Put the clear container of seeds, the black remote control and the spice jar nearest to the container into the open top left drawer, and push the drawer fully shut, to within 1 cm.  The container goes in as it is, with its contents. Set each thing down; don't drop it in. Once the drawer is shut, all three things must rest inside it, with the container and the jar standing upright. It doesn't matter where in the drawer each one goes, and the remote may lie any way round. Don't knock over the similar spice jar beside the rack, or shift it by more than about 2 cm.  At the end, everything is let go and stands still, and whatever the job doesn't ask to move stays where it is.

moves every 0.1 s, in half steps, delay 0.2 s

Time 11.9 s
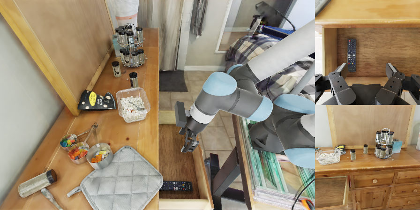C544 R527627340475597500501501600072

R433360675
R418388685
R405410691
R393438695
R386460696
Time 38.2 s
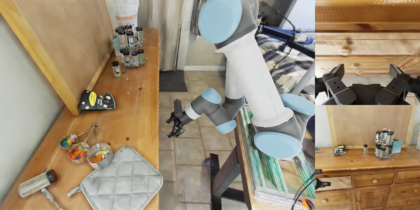C544 R515662374438579501501500600085

done
